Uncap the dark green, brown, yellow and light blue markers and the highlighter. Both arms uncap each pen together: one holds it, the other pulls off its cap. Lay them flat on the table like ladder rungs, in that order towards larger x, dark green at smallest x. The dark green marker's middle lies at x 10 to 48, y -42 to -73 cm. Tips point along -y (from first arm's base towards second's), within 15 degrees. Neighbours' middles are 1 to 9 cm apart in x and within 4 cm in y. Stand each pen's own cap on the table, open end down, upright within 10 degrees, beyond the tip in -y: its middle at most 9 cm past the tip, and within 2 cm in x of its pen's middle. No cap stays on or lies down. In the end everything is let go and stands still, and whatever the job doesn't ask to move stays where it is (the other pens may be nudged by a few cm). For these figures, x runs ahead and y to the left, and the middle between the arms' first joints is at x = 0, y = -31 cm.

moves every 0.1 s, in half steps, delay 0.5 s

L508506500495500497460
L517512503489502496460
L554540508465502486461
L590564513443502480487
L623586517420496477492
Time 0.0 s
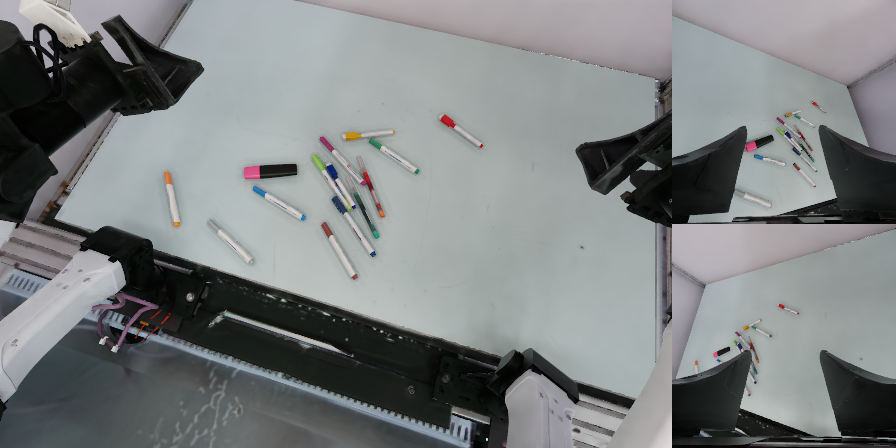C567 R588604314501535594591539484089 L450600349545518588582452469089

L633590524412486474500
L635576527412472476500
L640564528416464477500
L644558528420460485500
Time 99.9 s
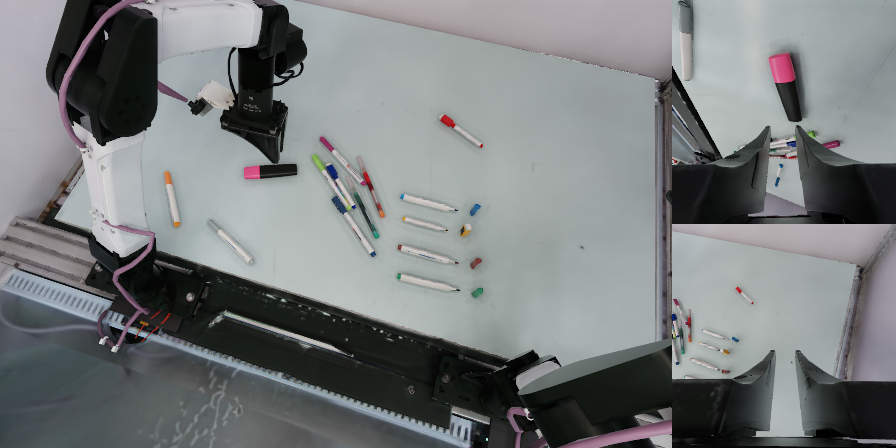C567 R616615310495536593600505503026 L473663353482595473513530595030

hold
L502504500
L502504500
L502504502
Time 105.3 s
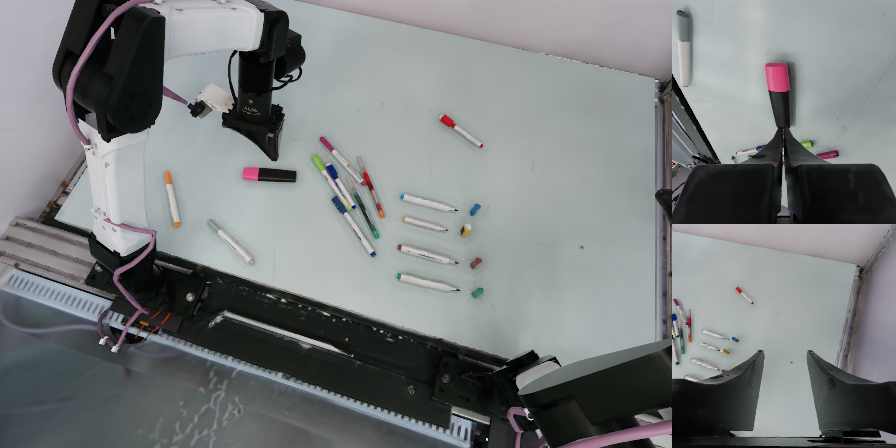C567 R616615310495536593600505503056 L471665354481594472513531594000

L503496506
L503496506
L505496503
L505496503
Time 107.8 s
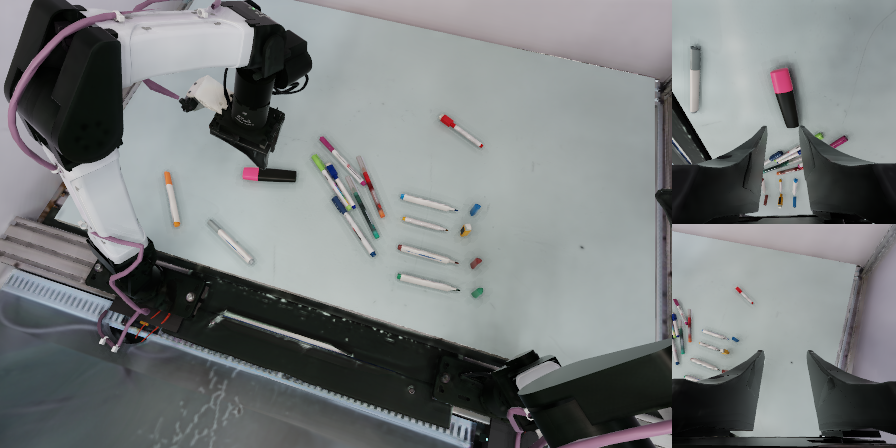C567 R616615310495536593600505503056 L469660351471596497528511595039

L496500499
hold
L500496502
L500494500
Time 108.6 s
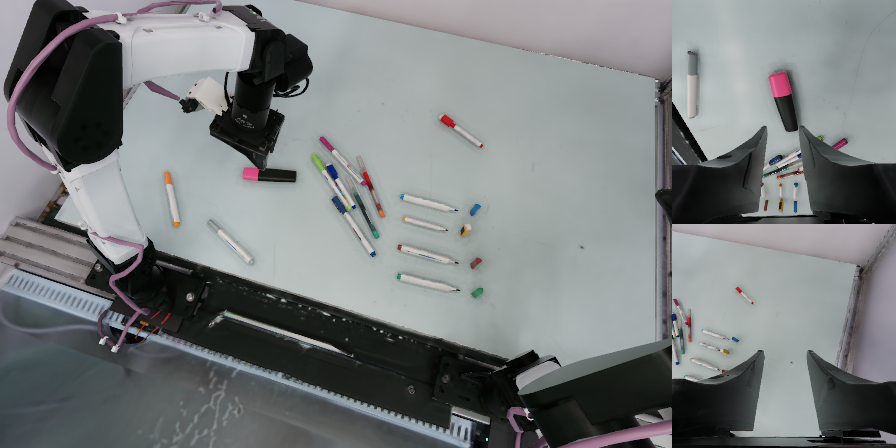C567 R616615310495536593600505503056 L468661351470595499528510595039

L506512499494500501515
L510524498491498504515
L516542497485498505511
L520554498481498506500
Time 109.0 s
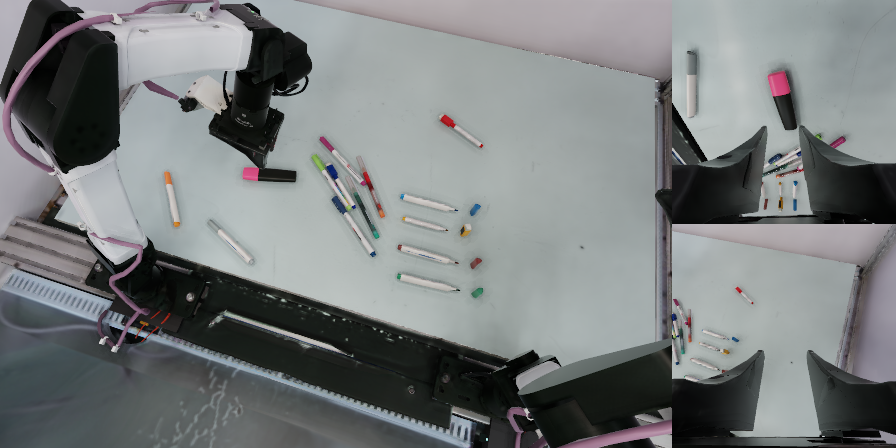C567 R616615310495536593600505503056 L468660351470596500529509595039

L524554499482498503500
L525538503487498498500
L525530505493498495500
L522526506495498495500
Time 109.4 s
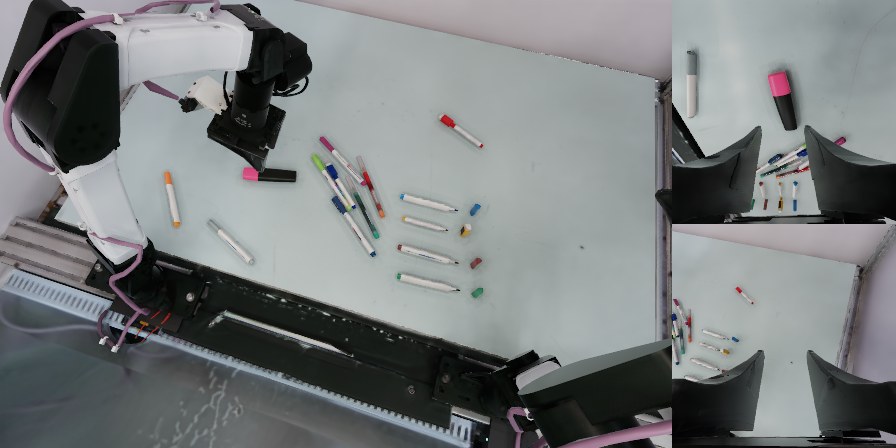C567 R616615310495536593600505503056 L468661351470595499528510595053

L522528506495498495500
L517528505495498497500
L515530501493498497500
L512526500493498497500
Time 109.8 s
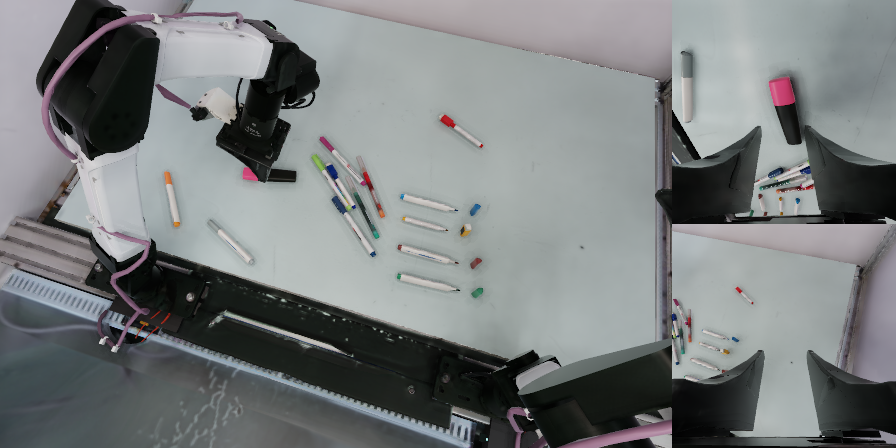C567 R616615310495536593600505503056 L468668350465593492527518595053

L512526498493498497500
L509526496494498499500
L507524495494498499500
L505522493492498500500
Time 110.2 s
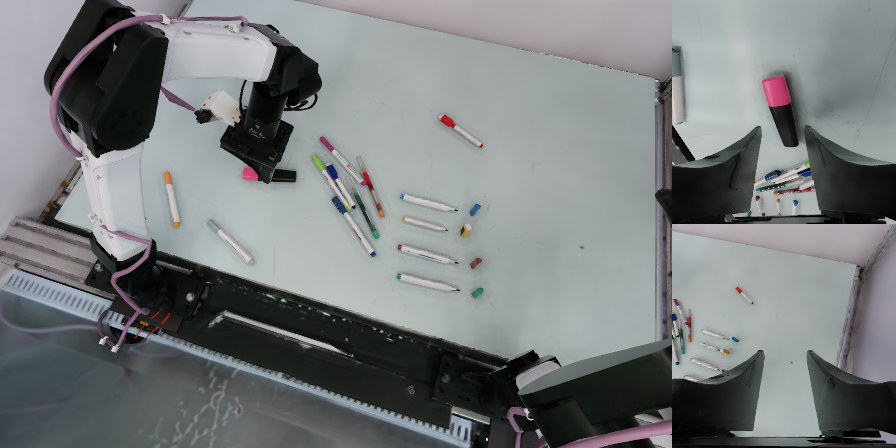C567 R616615310495536593600505503056 L470671351466594493527517595053

L502520491492498500500
L502518489492498501500
L502518489490498502500
L500518490490498502500
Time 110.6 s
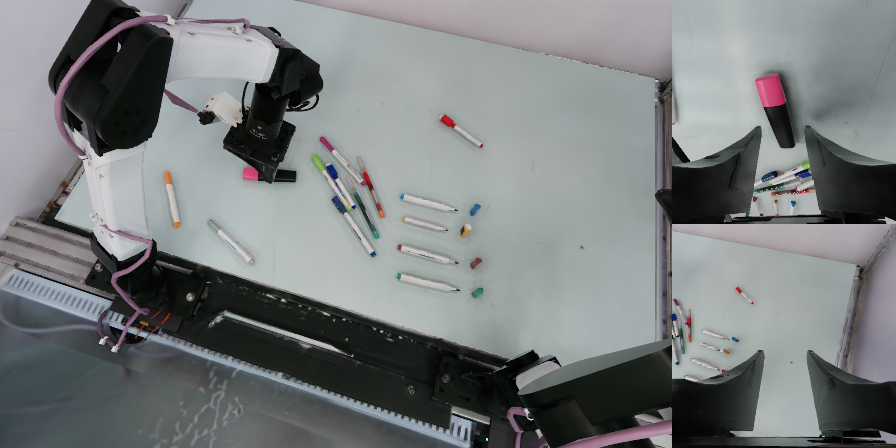C567 R616615310495536593600505503056 L470672352467594493527516595053

L500516490492500501500
L501506494
L501506494
L501506496
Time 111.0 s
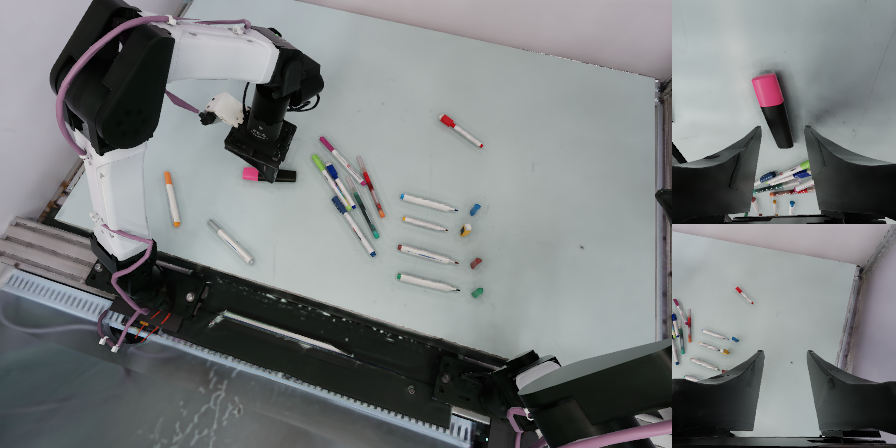C567 R616615310495536593600505503056 L471673352468594494527516595053

L501502496496500499460
L501500494496500499460
L501500496496500501460
L500498498498500500474
L500498498498500500474
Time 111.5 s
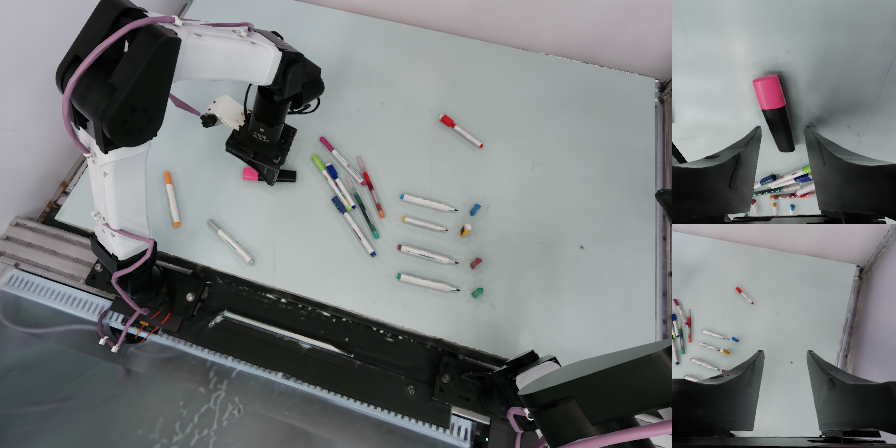C567 R616615310495536593600505503056 L471674351467594492527518595053

L500498498498500500474
L500488498
L500478498
L498442498
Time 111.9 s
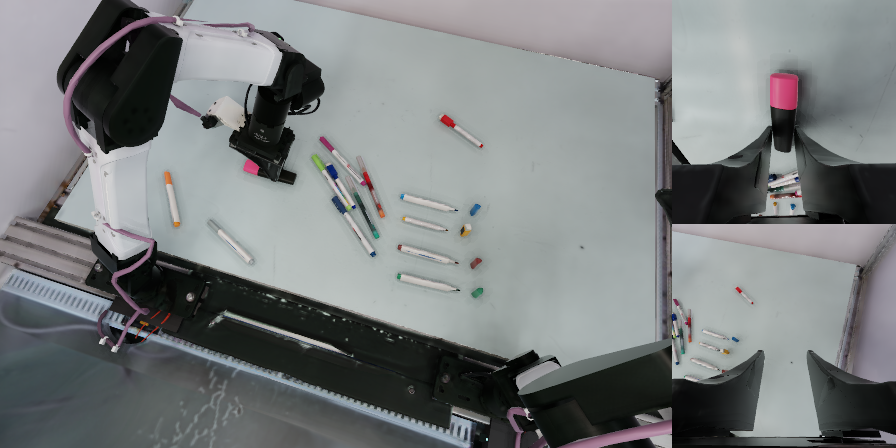C567 R616615310495536593600505503056 L471675351468594491526519595027

L500408500
L507396503499506496490
L510396500500510492490
L523414492494528479490
L536432487488544470490
L557442487487562456490
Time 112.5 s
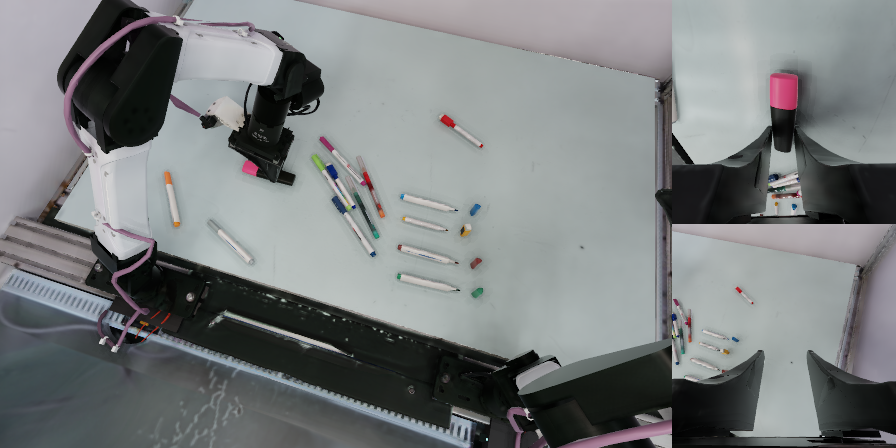C567 R616615310495536593600505503056 L471673350467594489526521594026

L570444491490574447490
L580442493495584440490
L590440501502588435490
L594438504507592429490
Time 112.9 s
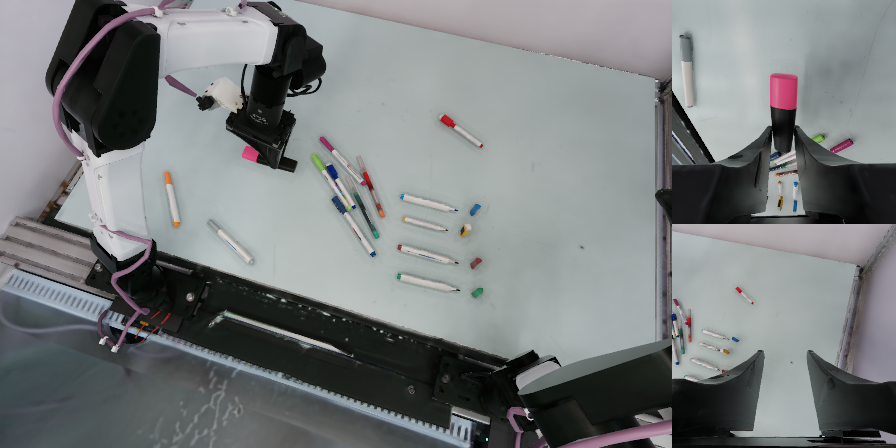C567 R616615310495536593600505503056 L473663351470595489531520593026

L595438506511594429490
L595436506517596428490
L597434508521596427490
L599434508527598426490
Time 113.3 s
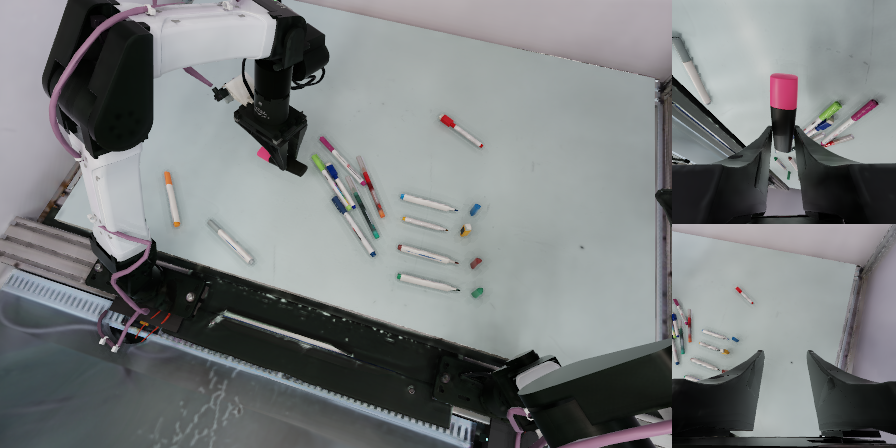C567 R616615310495536593600505503056 L479660348482597486556522580026

L600432510530598423490
L600434510536598422490
L600434510538598421490
L602434509544598420490
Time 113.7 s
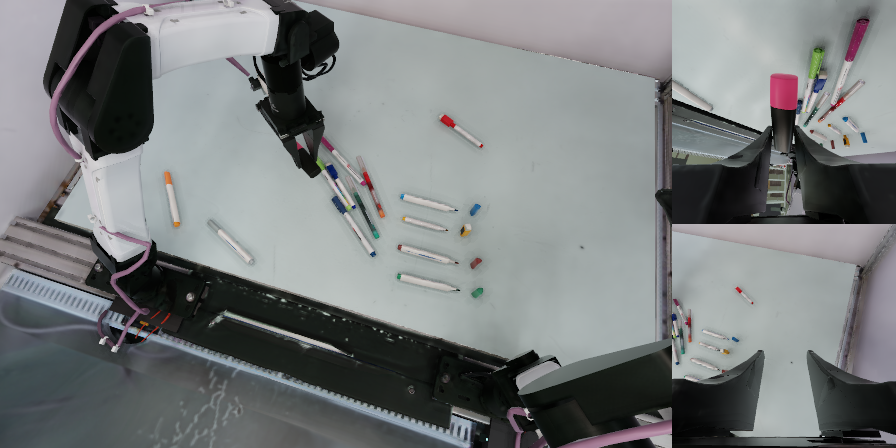C567 R616615310495536593600505503056 L490656346506599486589502546026

L606430510548596420490
L606432512552596419490
L606432512555596416490
R491500504500496500500 L606432512559594415490
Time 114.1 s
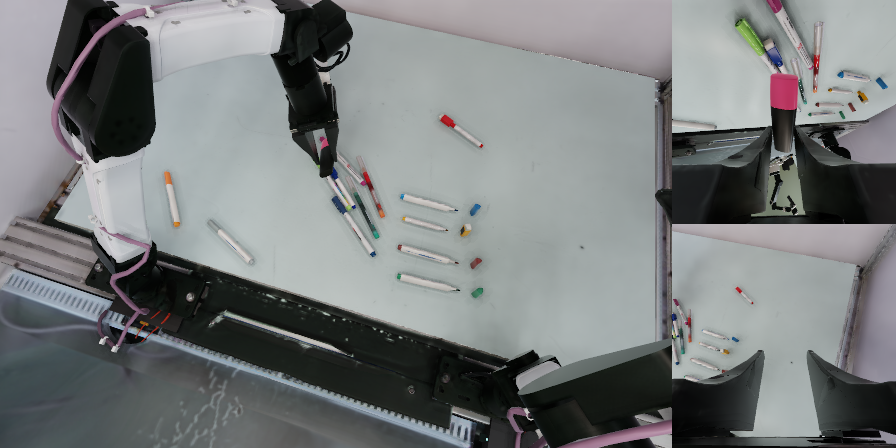C567 R616615310495536593600505503056 L499652345525596485597477510026

R481500508500492500500 L606436510561594415490
R437502524502474498500 L608436510565592414490
R395502538502458498500 L610434510569590412490
R349502553502440498500 L608432510570588409490
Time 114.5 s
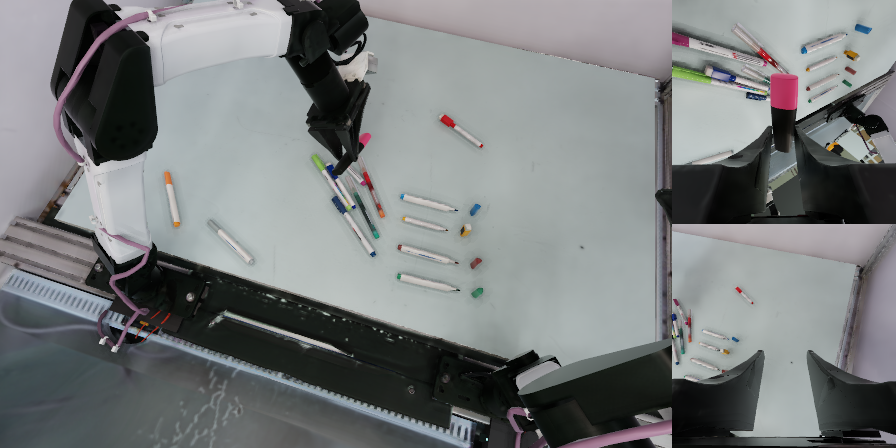C567 R616615310495536593600505503056 L510647344547586482578450462026

R323506554502432498500 L608428510574586407490
R312512552502428500500 L607426508575584404490
R314518550502428502500 L607424508579582401490
R324518548502430502500 L603422505577578404490
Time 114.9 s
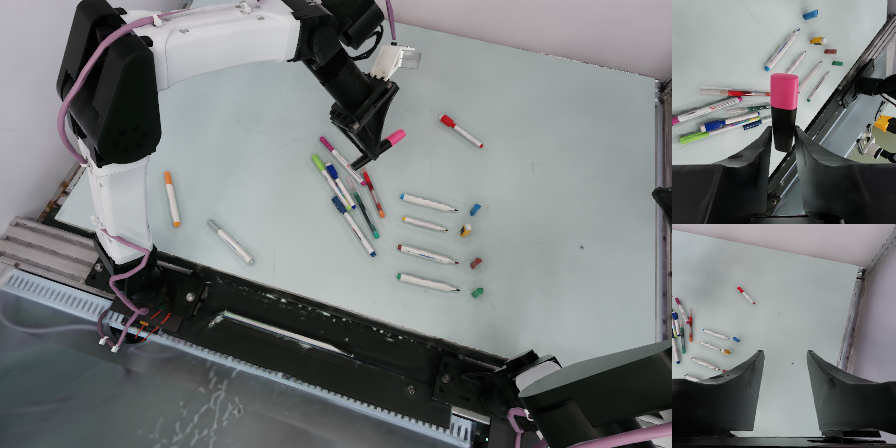C567 R614615312491536593600504508056 L521643343563574476538444426026

R335514552504434499500 L598420504574572407490
R360520557502450500500 L580426505560556421490
R381524561502464500500 L564428506546542434490
R416524563504484499500 L546434506531528451490
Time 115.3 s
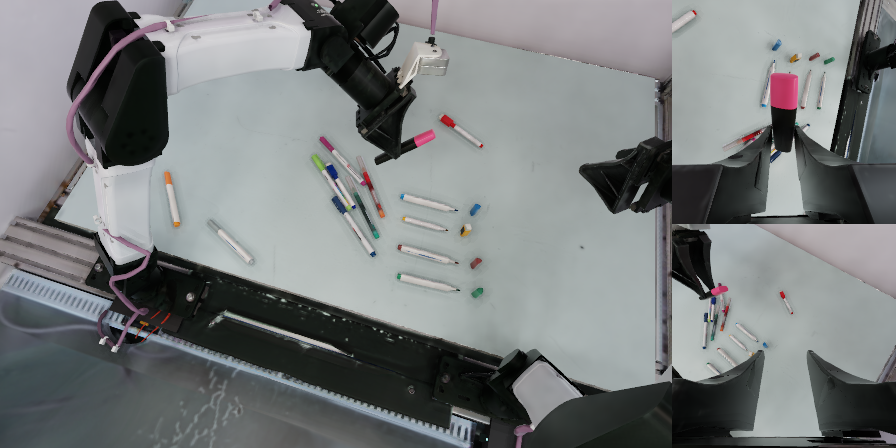C567 R588614322460535585591501542056 L531640343574559468491462408026

R441526562 L536438505523520461490
R469526549502506498500 L529446505516514468490
R486522533500508498500 L527448505515512473490
R500514520500508498500 L525452503512510475490
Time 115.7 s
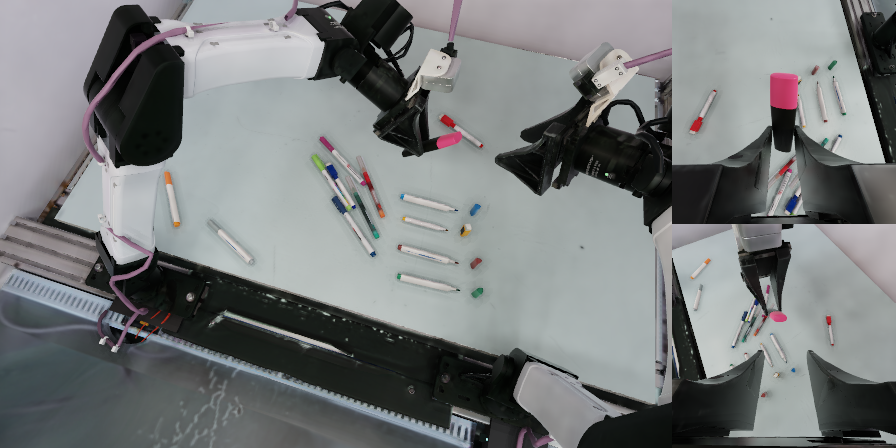C567 R561616330432534565570500572056 L541638343579545459457494410026

R502514512500508498500 L523452504512510475490
R501516506498506498500 L521456502510508478490
R501518504 L515468503507506484490
R498518500 L508480500504504491490
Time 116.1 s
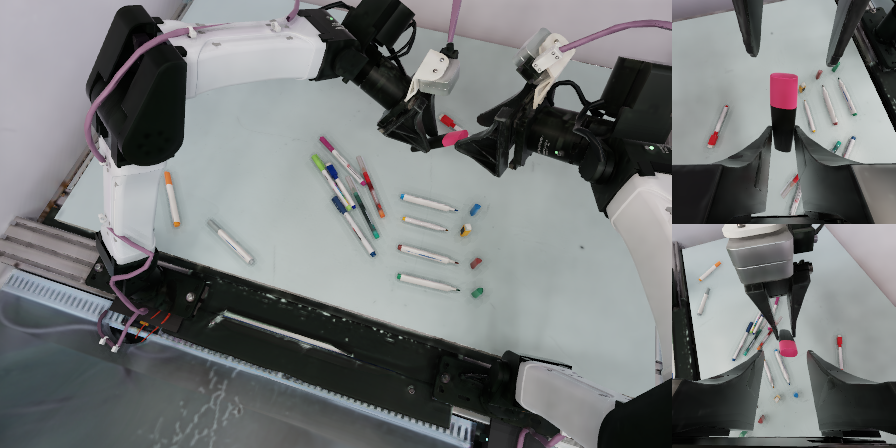C567 R550619337428533561564499577056 L543636343580541457452503413026

R498518500 L504488501
R498516500
R500510500 L498504500
R500504502 L498506500
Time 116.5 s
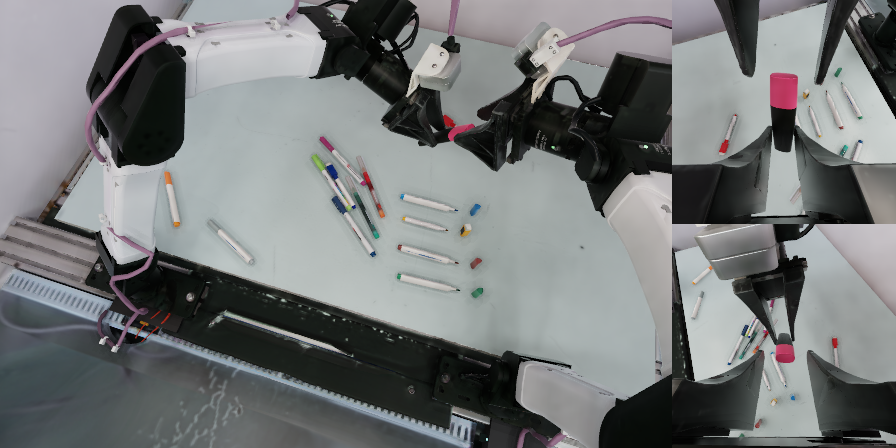C567 R550618339429532563566498575056 L546632343582537456449510415026

L498506500
L498506500
L498506500
L498506500
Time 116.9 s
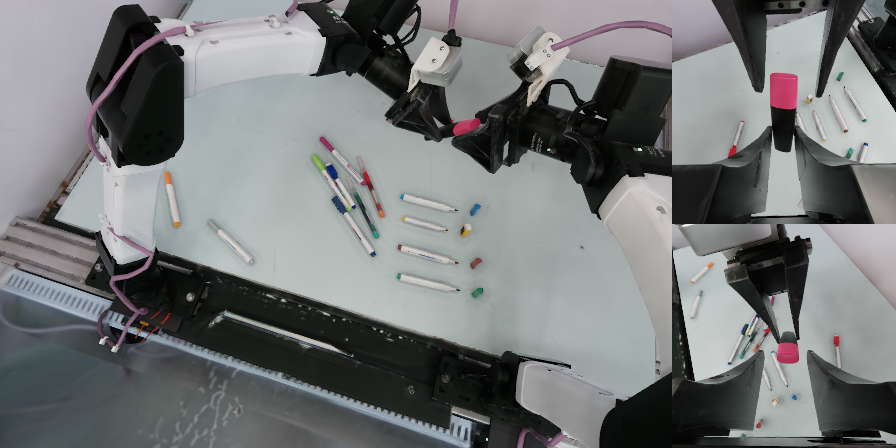C567 R550620339430533563567499574056 L547629343582534455448514416026

L498504500
L498504500
L498504500
L498504498
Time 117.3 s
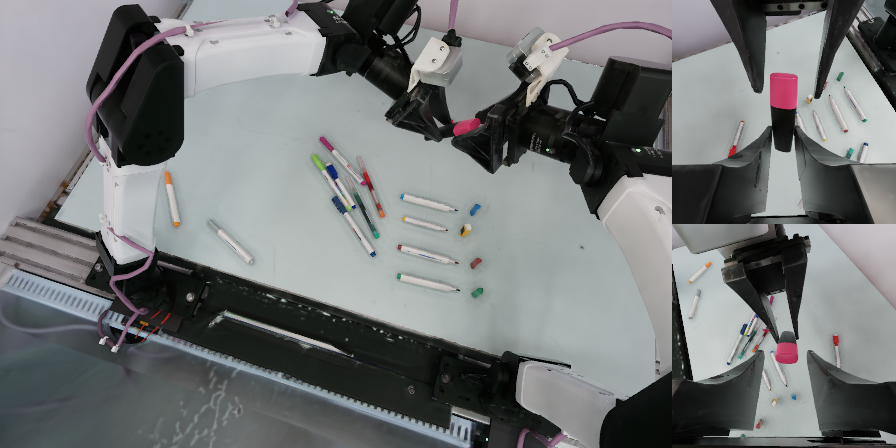C567 R550620339431534564567498574056 L547629343582534455448514416026

L498504500
L498504500
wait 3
R500500498500498500460
R500500498500498500460
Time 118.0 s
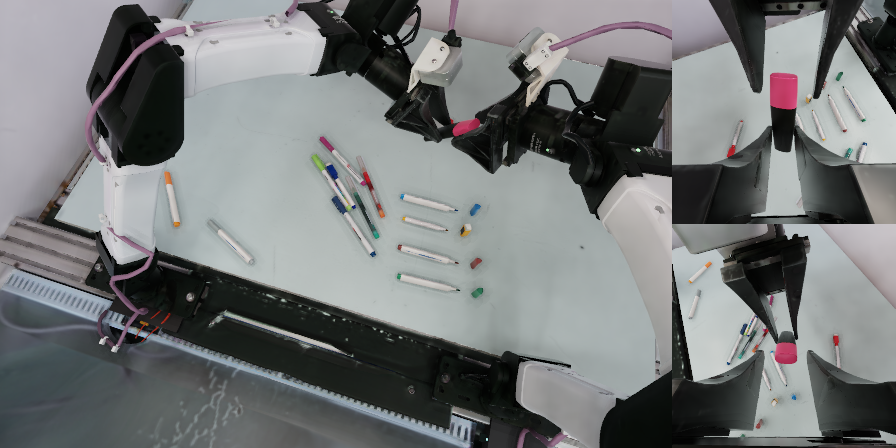C567 R550620339431534564567498574056 L547630343582534455448514416026

R500500498500498500460
R500498498500498502474
R500498498500498502474
R500498498500498502474
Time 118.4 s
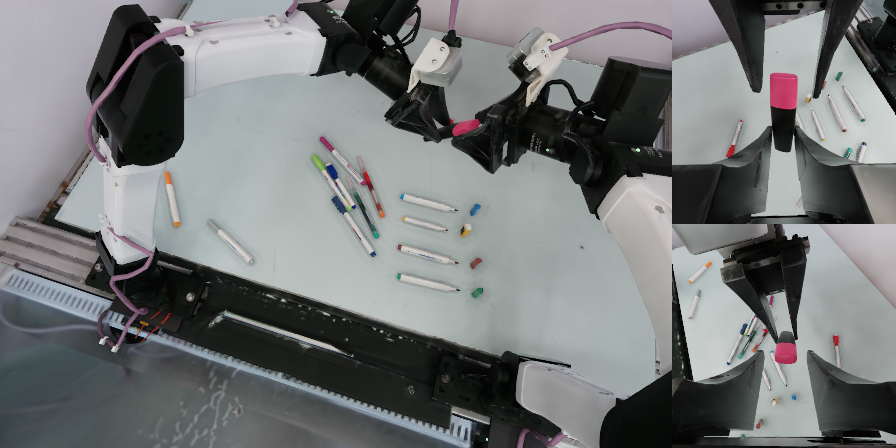C567 R550620339431534564567498574051 L546630343582534455448513416026

hold
hold
R498498498
R498498498
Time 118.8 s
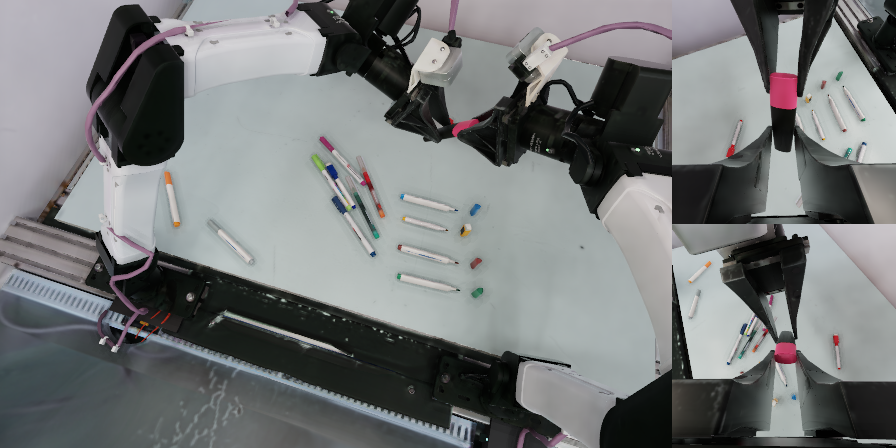C567 R550620339431534564567499574026 L546630343582535455448513416026

R498498498 L494512503498498502490
R498498498 L489522506497496505490
R499490496 L481542510494496509490
R503482495 L472562512490494514490
R511460492 L463576511487492519490
R517440491 L456592515484490523490
R525416493508502499490 L451596520484486525490
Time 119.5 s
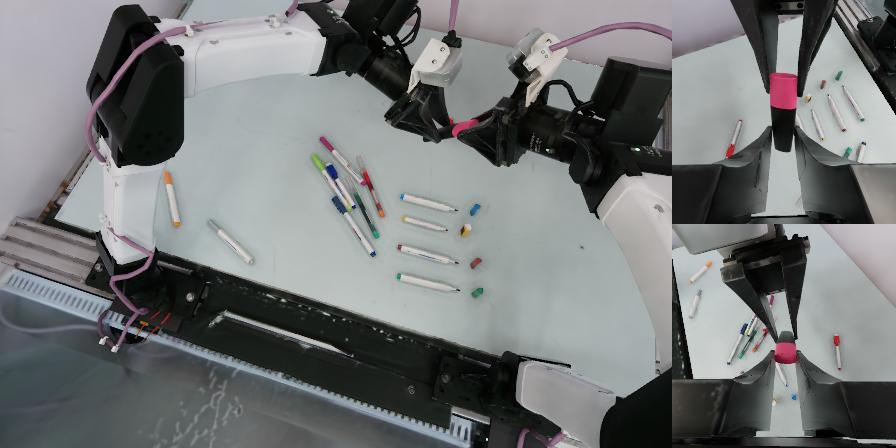C567 R550621339430534563567499574026 L546630343582535455448513416026

R534396496512504498490 L444604527485484529490
R533396500516504497490 L447608532489478539490
R522420498513504495490 L464582523493482536490
R533474490494514491490 L500550512510480543490
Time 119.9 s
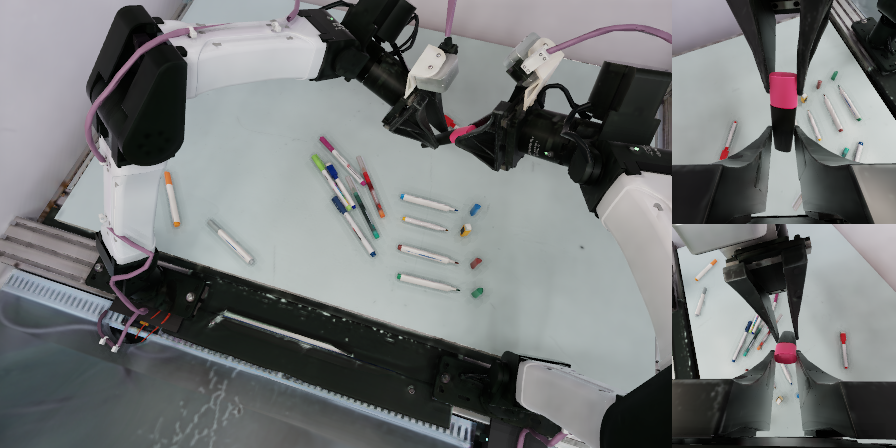C567 R549622337429536560566503575026 L546632341581533452446511417026

R558504493479526488490 L520540508523476555490
R603528505463546477490 L537544513540470570490
R635552515449562467490 L538556517548464582490
R658580517435572457490 L523572522556460589490
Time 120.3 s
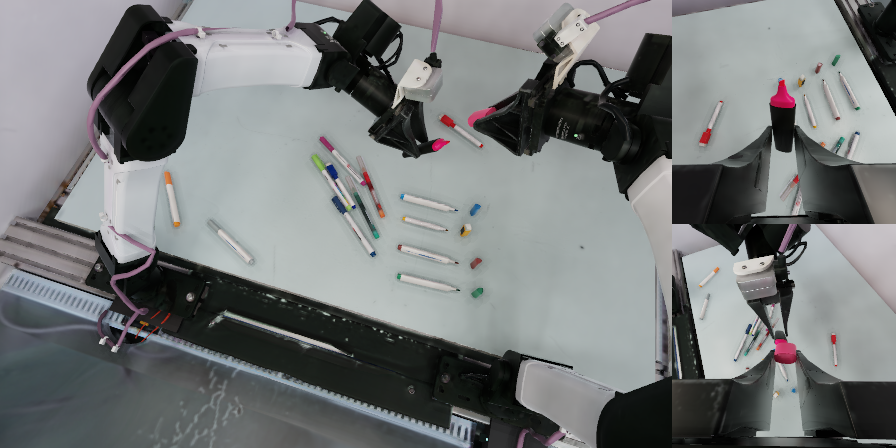C567 R553613338429534562566502575026 L540642344581538455450502413026

R669596511426578453490 L508582529563458594490
R664590503427572451490 L483588530554464581490
R650574498434566454490 L470586524545472565490
R614548490450550463490 L452588515527480548490
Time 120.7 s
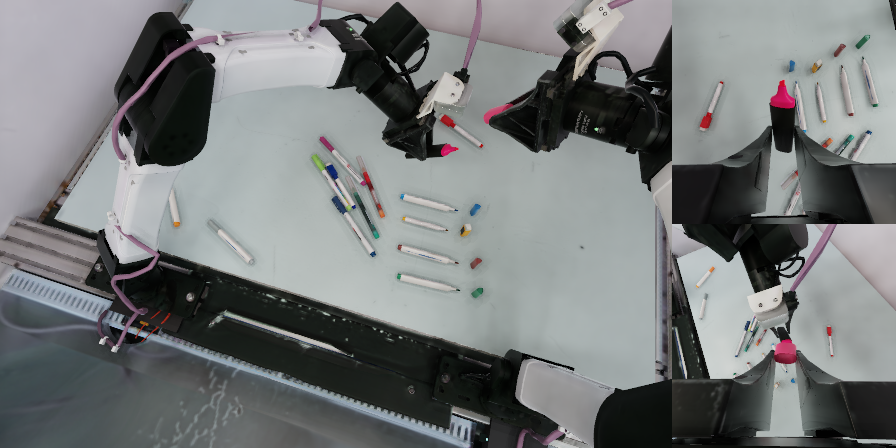C567 R560610338436540565572504569026 L546648346573561470459503409026

R588528483464538470490 L455576521516484530490
R559510479477528478490 L474556523510488512490
R541496482486520482490 L483552519505490505490
R532492488491516485490 L495530517504492499490
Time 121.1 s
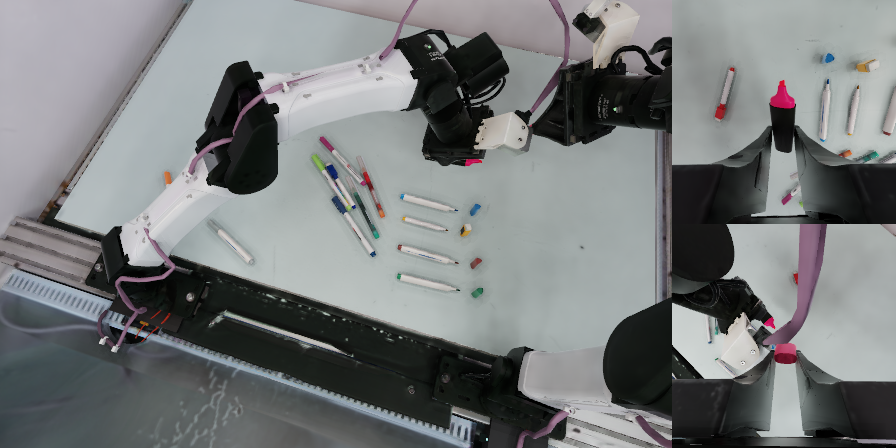C567 R581623342465569563591508542026 L555658348550587500469518406026

R529490490493512487490 L506508519505494493490
R525490493496512489490 L507498517503494493490
R525492493496510489490 L501498516503494495490
R522494496496510491490 L499494515502494498490
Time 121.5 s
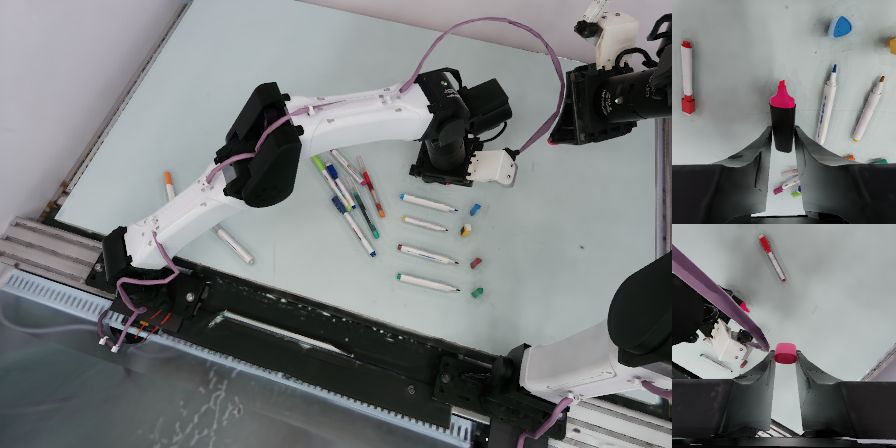C567 R590629342480582554596504528026 L550671347533594509469519407026

R518494497497508493490 L499496515502494498490
R512498498499504496490 L498494513
R506502497 L500496508
R502504498 L501496504
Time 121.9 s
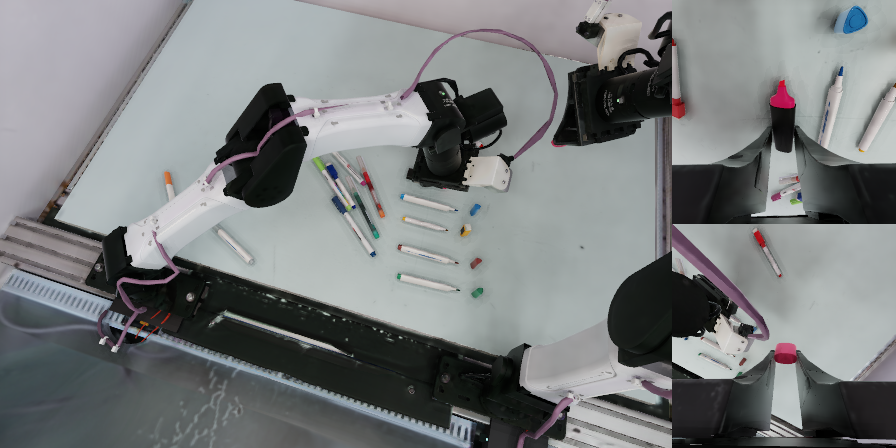C567 R591629341483583553597503526026 L550674348533594510470520407026

L502496500
R496504499 L502496498
R496504499 L502496498
R496504499 L502496498
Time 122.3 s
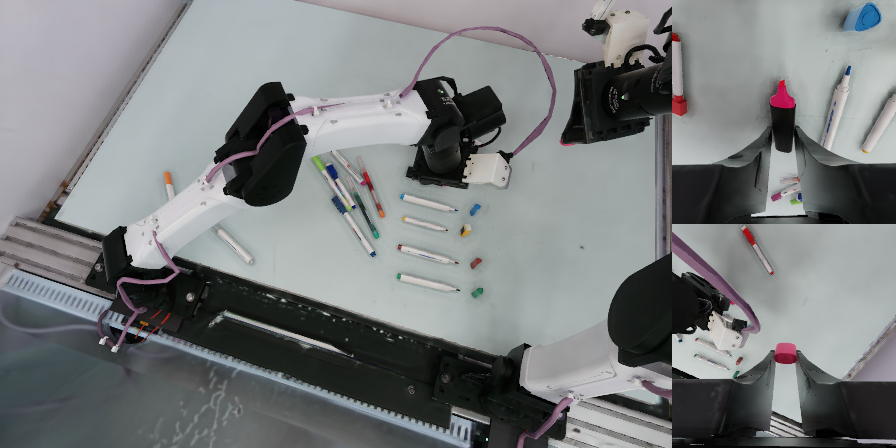C567 R594628341489584553597499522026 L549674349533594511472521406026

R496504499 L502496498
R496504499
R496502501
hold
R498498502
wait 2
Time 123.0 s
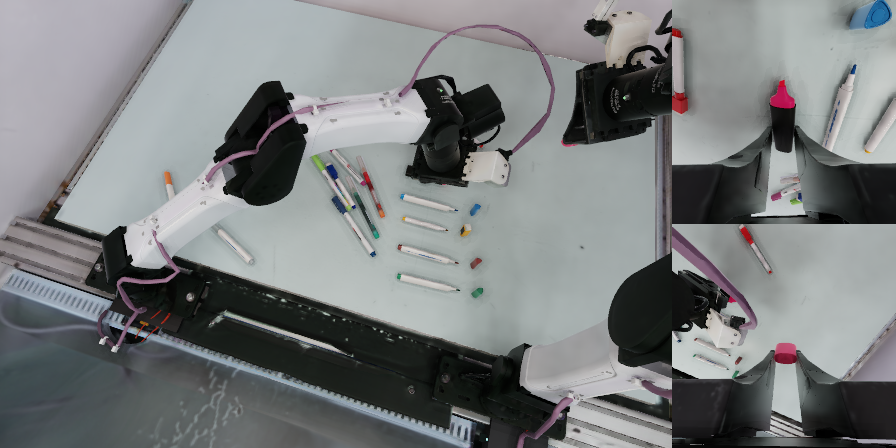C567 R594628340489584552598499522026 L549674350533594511473521406026

hold
hold
hold
hold
L500492502500500498520
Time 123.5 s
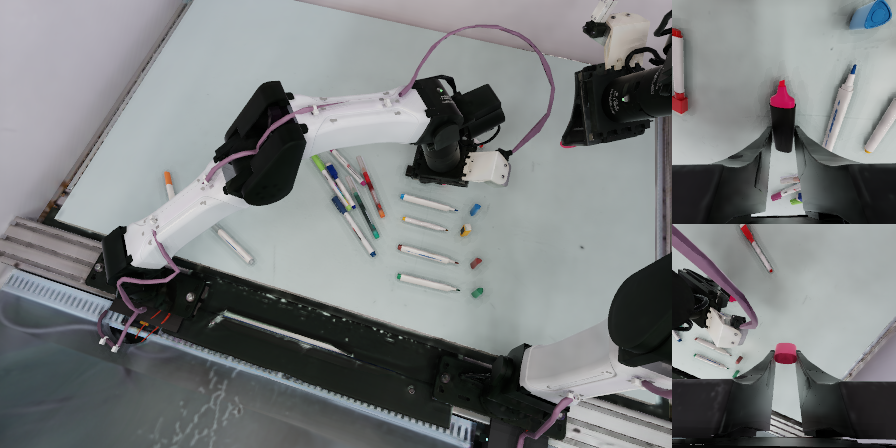C567 R594628340488585552598500522026 L549674350533594511473521406026

L500488502500500498520
L502482502500500500519
L502478500
L500468498
L498466498
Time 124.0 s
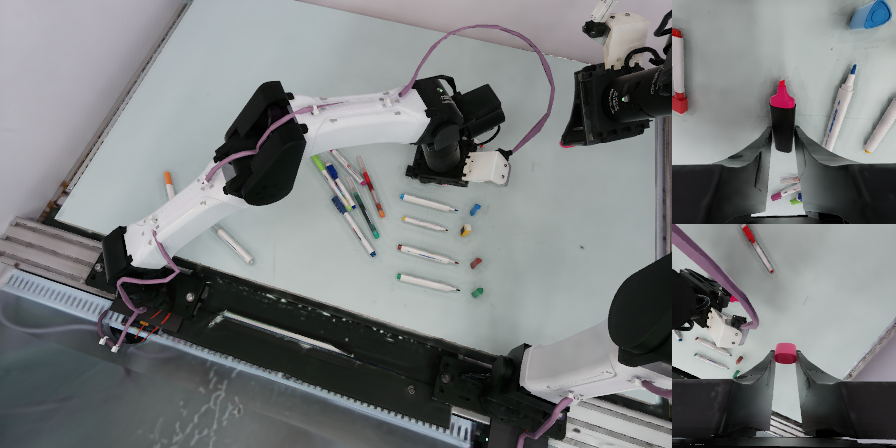C567 R594628340488584552597500523026 L549674350533594511473521406026

L491436496
L489404494
L485396495
L472416491497498505500
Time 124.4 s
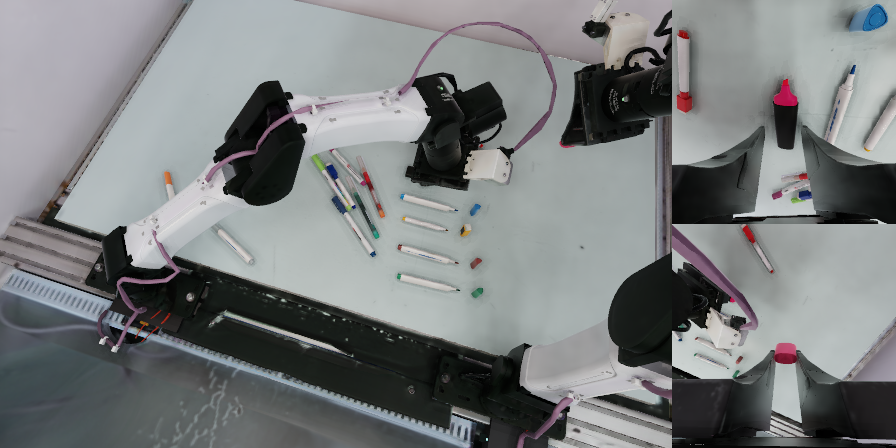C567 R594628340488584552597500523026 L550673350534593512473521406045

R492508501 L429456491493482505500
R486516503500498500490 L393478494488466502500
R455554509500488500490 L354462503488444488500
R427582514500480498490 L363416530497426464500
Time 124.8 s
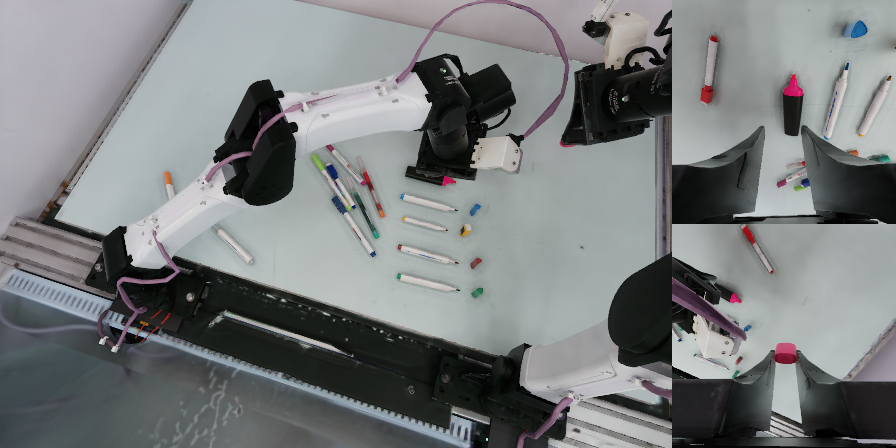C567 R594628340488584552597500523026 L552661351537592513474524406045

R396612522502470498490 L370400543502416449500
R386618532506466497490 L370408543502412447500
R402610541511468496490 L366428536498414449500
R415606545513472495490 L362442532495414452500
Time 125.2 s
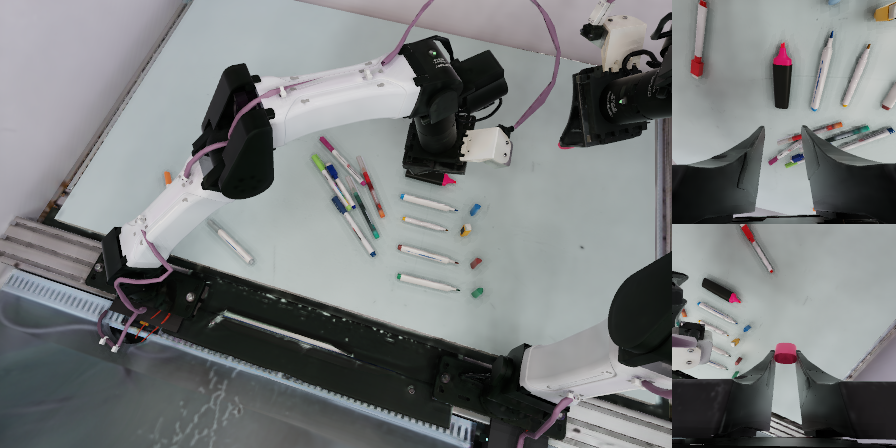C567 R594629340488584552597500523026 L542657348531594511477519405045

R447596541512482498490 L367450529493420454500
R468586533510490498490 L373452528494424458500
R489568527510496498490 L413464523496444468500
R497560525510498498490 L450480516496464476500
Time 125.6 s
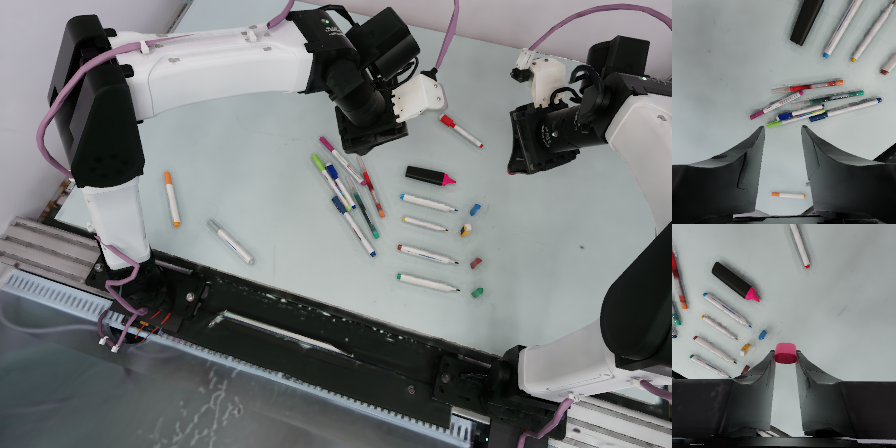C567 R578649340479587545592503538026 L512643351540589523521516404045

R497552519508498499490 L485500509496482489500
R497546515 L500516502493492495500
R494532511 L506518501494498499500
R494518509 L508516500
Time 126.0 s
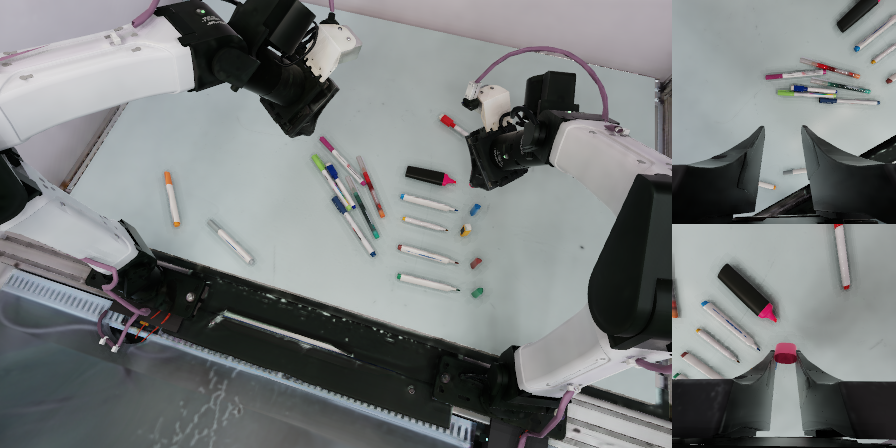C567 R569665342474586544588502547026 L488634354545580540560506420045

R495510507 L508514500
R494508503 L508514500
R494510499 L506514501
R493512497 L507514503
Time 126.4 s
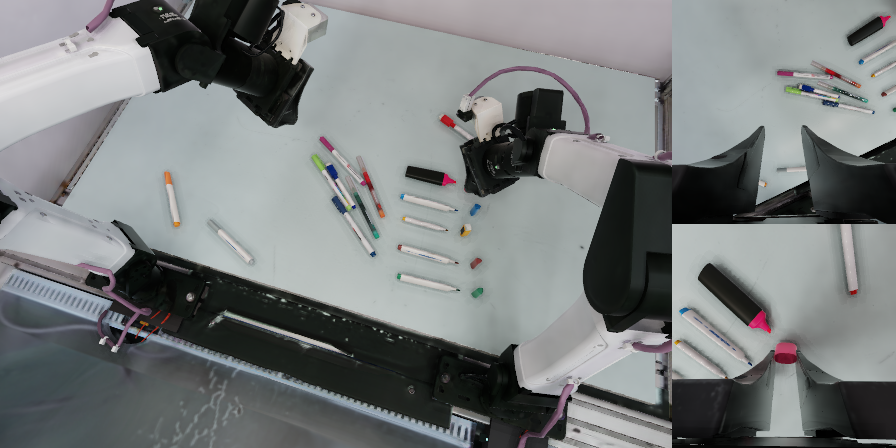C567 R569672344475585547588500547026 L483631356545577545569501428045

R495512497 L504512501
R495508497 L502508502
R495508497
R497508494
